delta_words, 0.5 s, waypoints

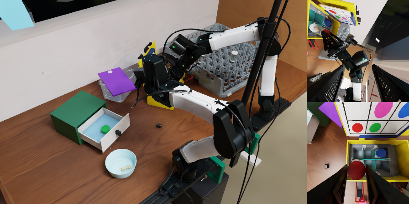R 66 727 997, -54 82 17, 33 2 94, 37. L 34 559 869, 20 12 97, -35 -92 19, 60. Camera 881, 0 66 75, 100 0 0

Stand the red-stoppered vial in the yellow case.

R right 3 down 9 away 1 tipaway 1 tipright 2 close 37 L right 0 open 1
